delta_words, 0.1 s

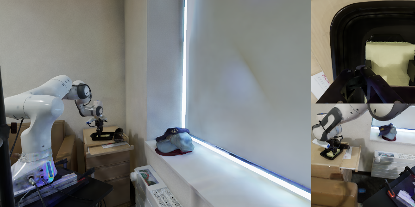R -530 502 1473, 1 100 4, -10 -4 99, 57. Camera 524, 0 12 99, 100 -1 0

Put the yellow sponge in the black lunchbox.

R right 0 tipaway 0 open 23
